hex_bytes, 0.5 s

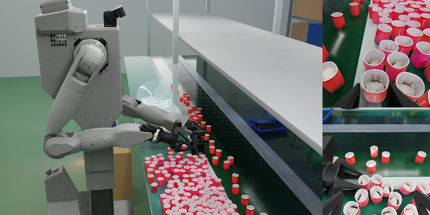R 133 749 1525, 93 36 12, 13 -1 -99, 89. L 213 853 1579, 16 37 -91, -99 0 -17, 36. Camera 876, 0 34 94, 100 0 0

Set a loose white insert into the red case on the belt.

80080080080080080002985980C7907EC8037FFCC5
